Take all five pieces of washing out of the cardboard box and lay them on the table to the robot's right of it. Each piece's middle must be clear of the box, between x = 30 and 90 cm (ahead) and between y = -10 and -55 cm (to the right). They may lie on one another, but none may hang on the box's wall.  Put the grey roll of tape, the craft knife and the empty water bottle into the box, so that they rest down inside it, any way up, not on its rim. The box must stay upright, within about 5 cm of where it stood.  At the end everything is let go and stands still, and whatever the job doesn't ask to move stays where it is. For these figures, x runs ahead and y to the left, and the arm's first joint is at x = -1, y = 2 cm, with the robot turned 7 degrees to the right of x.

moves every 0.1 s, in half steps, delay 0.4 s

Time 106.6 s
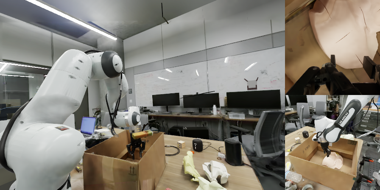C498 R485602454503600492416498445050e455461373

R504516496
R504510496
R506504497
R506500497
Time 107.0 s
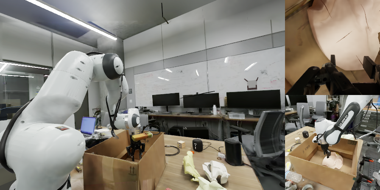C498 R484605454504600492417498444050e455463375

R506500497
R506500497
R504500498
R504500496
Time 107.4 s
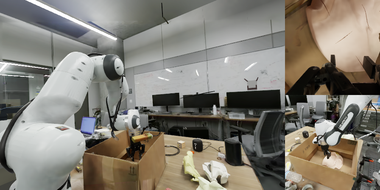C498 R484606454503600492417498444050e456463376

hold
hold
hold
hold
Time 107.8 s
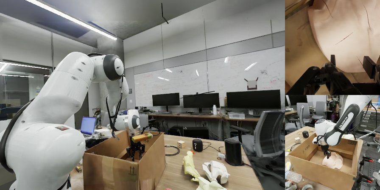C498 R485606454505600492418499443050e456463376

hold
hold
hold
R500522498500502498500
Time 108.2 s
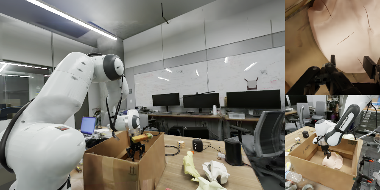C498 R485607454505600492418500443050e456463376

R502540498
R502550496500504500500
R502556498
R504554500
R504546502
R505538506
